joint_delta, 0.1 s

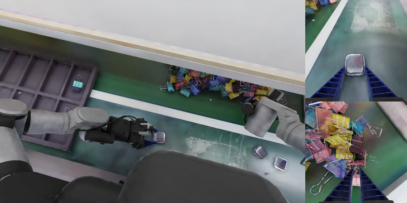R joints -69 -54 98 -75 -40 50 8, 489 -386 17, 47 -38 -79, -46 -87 14, 17. L joints -41 58 -86 -98 -19 -10 33, 257 44 13, 13 -81 -57, -99 -16 0, 45. Camera 130 26 876, 31 8 -95, 25 -97 0

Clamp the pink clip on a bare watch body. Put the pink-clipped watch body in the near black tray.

R500483501429527540540483 L478523486462503518485455
